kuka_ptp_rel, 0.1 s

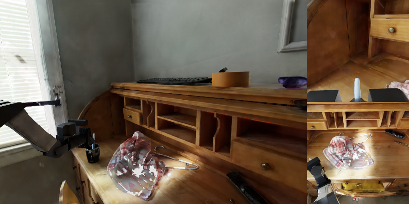R joints 29 123 65 51 -9 -1, 497 302 109, 79 61 -12, 61 -79 1, 8. Camera 256 -534 467, 63 76 -18, 77 -64 -3

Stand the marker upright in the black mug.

PTP_REL {A1 0.08, A2 -0.03, A3 -0.02, A4 -0.06, A5 0.09, A6 0.01}
GRIP(0.0)
